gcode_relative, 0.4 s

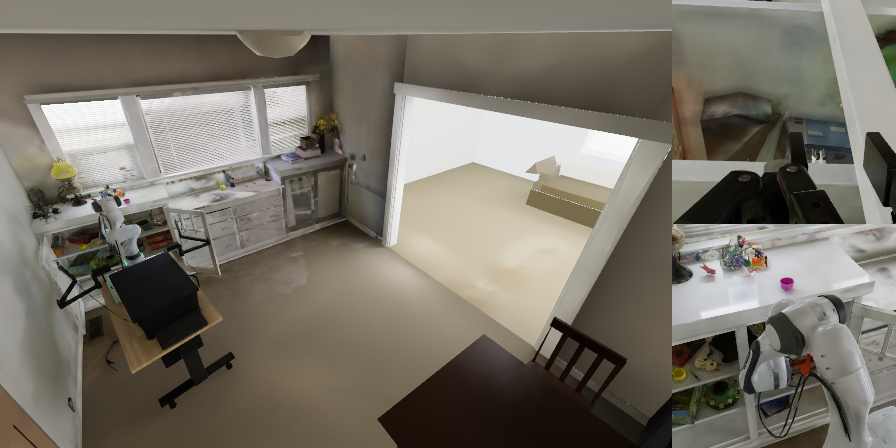R 615 -26 41, 43 -6 -90, 12 99 -1, 36. Camera -2837 270 1842, 61 -60 -51, -70 -71 0

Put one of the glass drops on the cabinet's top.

G91 G1 X67.3 Y-49.9 Z-9.6 A-0.4 B-3.9 C-2.1 S35.4
